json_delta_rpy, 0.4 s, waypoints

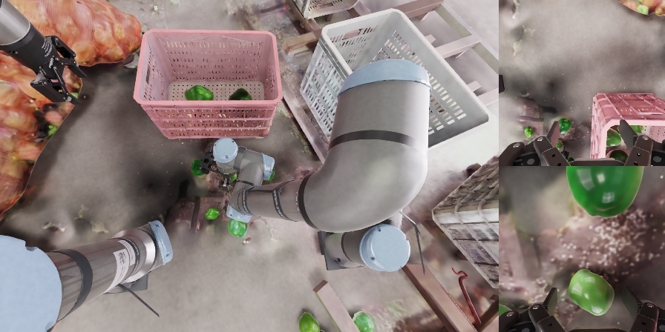R 311 22 25, 0 0 -100, 97 -24 0, 87. L 470 400 422, 0 -7 -100, 100 0 0, 84. Camera 70 4 905, 31 -8 -95, -8 -99 6

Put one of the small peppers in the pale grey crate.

{"right": {"position": {"x": 0.2, "y": 0.7, "z": -4.2}, "rotation": {"roll": 0.3, "pitch": -0.1, "yaw": 0.0}, "grip": 0.42}, "left": {"position": {"x": 0.3, "y": -0.4, "z": 0.1}}}
